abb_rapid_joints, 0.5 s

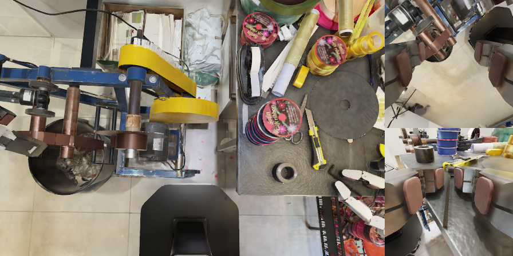R joints 69 -62 117 73 -67 84 -111, 324 -441 19, 55 79 -25, 82 -57 -1, 29. L joints -149 -74 114 -106 -70 148 -23, 440 426 160, -8 -3 -100, -67 -74 8, 102. Camera 364 19 838, 13 -2 -99, 0 -100 2
T_ROB_R: MoveAbsJ [68.7,-61.8,117.3,73.0,-66.8,84.3,-111.4], vmax, fine, tool0;
T_ROB_R: g_MoveTo 29.2;
T_ROB_L: MoveAbsJ [-149.4,-74.2,113.7,-106.0,-70.0,147.9,-22.8], vmax, fine, tool0;
T_ROB_L: g_MoveTo 102.0;

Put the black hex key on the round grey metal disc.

T_ROB_R: MoveAbsJ [67.5,-62.5,117.5,74.4,-67.0,83.5,-110.7], vmax, fine, tool0;
T_ROB_R: g_MoveTo 22.2;
T_ROB_L: MoveAbsJ [-149.4,-74.5,113.8,-106.0,-70.0,147.9,-23.1], vmax, fine, tool0;
